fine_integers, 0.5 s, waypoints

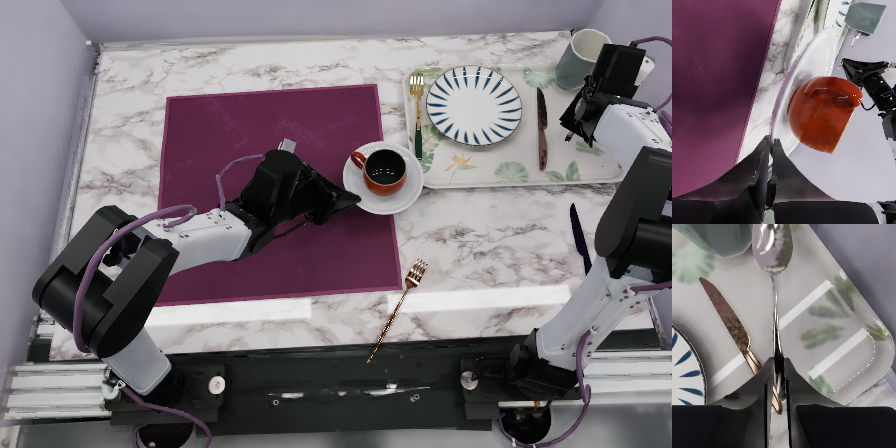R 476 -482 79, 56 -43 -71, -61 -79 0, 10. L 324 -24 84, 52 -68 -52, 32 -41 85, 5. Camera -22 3 839, 36 0 -93, -2 -100 -1
47644,-48209,7903,25549,-8735,10485,970,32420,-2422,8404,20250,6912,3799,478

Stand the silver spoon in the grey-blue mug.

43386,-47311,16804,24743,-1072,6804,0,32433,-2451,8468,20279,6949,3784,0
